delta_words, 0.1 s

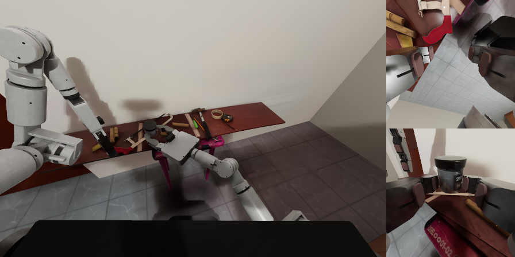R -233 523 500, -80 14 59, 60 2 80, 66. L -432 517 382, 1 100 -8, 75 -6 -66, 102. Base. Camera 633, 0 70 71, 100 0 0

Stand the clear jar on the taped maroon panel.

R left 12 down 24 away 1 tipnear 3 ccw 1 tipright 4 close 1 L right 0 B500500500
